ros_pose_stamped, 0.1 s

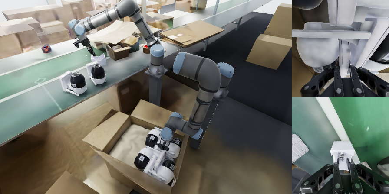R 227 -851 110, -27 21 -94, -62 -79 0, 30. L 388 97 -298, -47 -12 -87, 17 -98 4, 30. Camera 1049 344 756, -61 -43 -66, -57 82 0
right_pose: {position: {x: 0.2272, y: -0.8512, z: 0.1097}, orientation: {x: -0.931, y: 0.321, z: 0.163, w: 0.057}}
right_gripper: {position: 0.0298}
left_pose: {position: {x: 0.3880, y: 0.0970, z: -0.2975}, orientation: {x: 0.964, y: 0.078, z: -0.249, w: 0.043}}
left_gripper: {position: 0.0297}

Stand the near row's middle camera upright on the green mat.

right_pose: {position: {x: 0.2274, y: -0.8513, z: 0.1096}, orientation: {x: -0.931, y: 0.321, z: 0.163, w: 0.057}}
right_gripper: {position: 0.0301}
left_pose: {position: {x: 0.3885, y: 0.0973, z: -0.2951}, orientation: {x: 0.964, y: 0.078, z: -0.250, w: 0.042}}
left_gripper: {position: 0.0001}
